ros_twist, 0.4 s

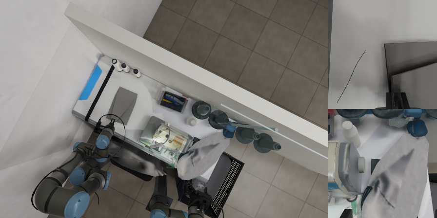R 374 -368 574, 48 -1 -88, -1 -100 1, 88. L 407 308 195, 35 24 -91, 93 3 37, 8. Camera 621 -26 1615, 4 2 -100, 46 -89 0

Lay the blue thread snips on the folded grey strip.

right_twist: {linear: {x: 0.000, y: 0.000, z: 0.000}, angular: {x: 0.00, y: 0.00, z: 0.00}}
right_gripper: {position: 0.088}
left_twist: {linear: {x: -0.010, y: -0.006, z: 0.037}, angular: {x: 0.00, y: 0.00, z: 0.01}}
left_gripper: {position: 0.038}
